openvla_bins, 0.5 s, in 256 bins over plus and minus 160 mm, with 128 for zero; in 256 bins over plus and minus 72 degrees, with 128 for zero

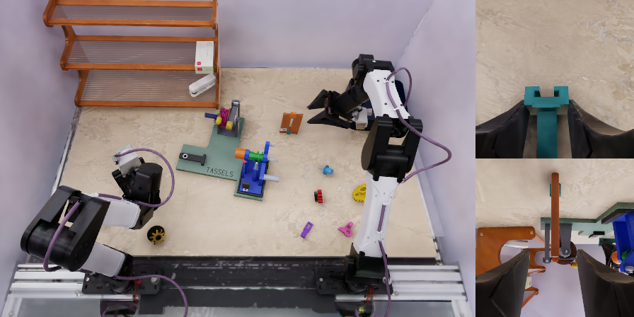R 233 -136 1058, -50 37 78, -9 87 -48, 49. L -319 54 1034, -53 -46 71, 82 -49 30, 40. Camera 966, 1 -48 -88

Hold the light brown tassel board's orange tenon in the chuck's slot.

128 128 128 128 128 128 141 128 128 127 129 127 127 0
